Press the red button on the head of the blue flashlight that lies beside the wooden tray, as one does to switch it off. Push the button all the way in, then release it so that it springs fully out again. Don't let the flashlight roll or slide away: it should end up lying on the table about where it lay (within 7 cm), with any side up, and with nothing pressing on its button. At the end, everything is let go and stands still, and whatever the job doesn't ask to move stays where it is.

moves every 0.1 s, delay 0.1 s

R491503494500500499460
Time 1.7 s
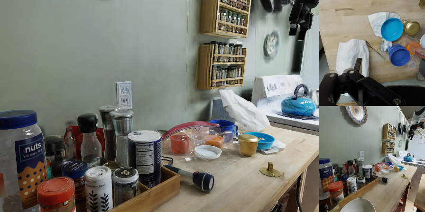C512 R626478453485599501422489438087e672424340

R482506487500499498460
R471509480500499497460
R463511474500499496460
R464510474501500497460
R463510473501500498460
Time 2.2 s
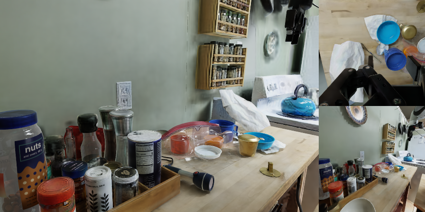C512 R618481449490600499424492436050e671424340

R463511473501501499460
R461511472501501499465
R471508479502501500475
R470509479502501500485
R468510477502501500495
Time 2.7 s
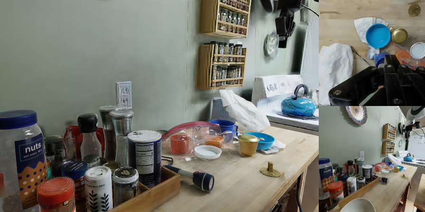C512 R606485440495600498425496434002e670424339

R463512474501501499500
R471509479
R470510479501501499500
R468511479501501499500
R462513476501500499500
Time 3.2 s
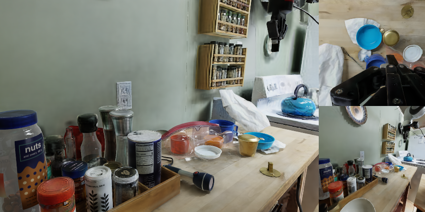C512 R595489432499600499426498433000e670424339

R469511482
R468512482500501499500
R466513481500501499500
R461515478500501498500
R468513483
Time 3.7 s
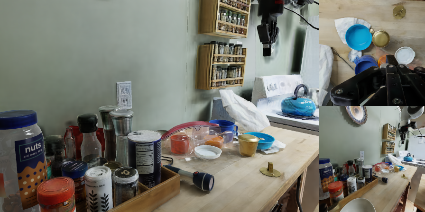C512 R584493424502600499428501431000e668423340

R467514482500501498500
R466514481500501498500
R461515478499501498500
R468510483
R466510482499501499500
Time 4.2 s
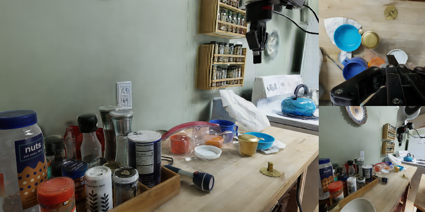C512 R573499416507600500429505430000e663421343

R463511482499501498500
R458513478499500498500
R465510483
R463512482499501498500
R462513481499501498500
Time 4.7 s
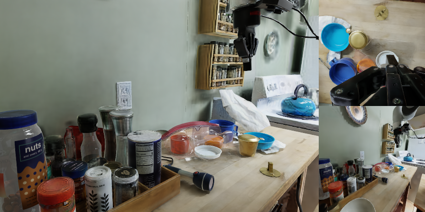C512 R563504408511599500431507428000e657419347

R458515478499501498500
R465511482
R464513481499501498500
R463515481499501498500
R459517478499501497500
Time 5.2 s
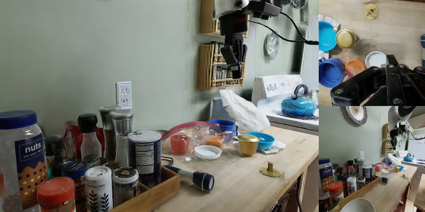C512 R553510401515599500432510427000e649418353

R466514483
R465516484500500498500
R464517484501500497500
R461520482501500497500
R468516487502500497500
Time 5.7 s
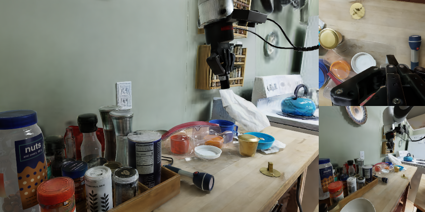C512 R542517393518598498434510426000e640417359

R467519487502500497500
R466521487502500497500
R463524484501500497500
R469519488
R469522488501500497500
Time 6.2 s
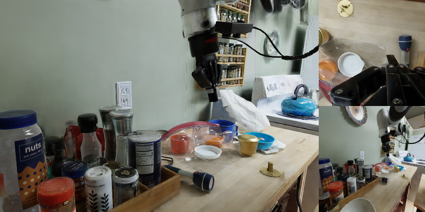C512 R533525386522597498436513425000e629419366

R469525488502500497500
R466530485502499497500
R471524488
R473528489501500497500
R474531490501500497500
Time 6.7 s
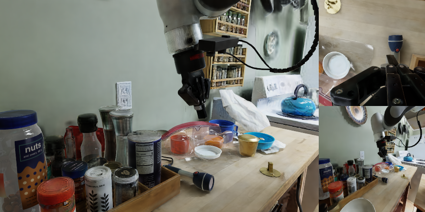C512 R525535380527596498438516423000e617423372

R474534490501500497500
R477529491
R482527494
R486524498
R489521500
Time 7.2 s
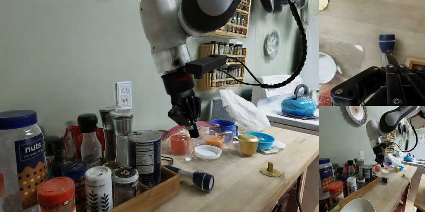C512 R520546375531595498440517422000e607429377

R491518501503501500500
R492515501503501500500
R492512502
R491510502
R492509503503501501500
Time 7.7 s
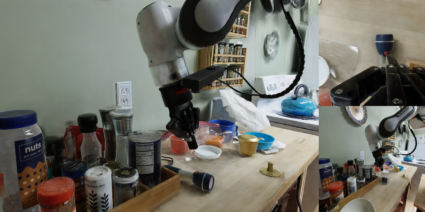C512 R519553374532595498440518422000e603431379

R492509503503501501500
R492509503
R492507504
R493504504
R493501505
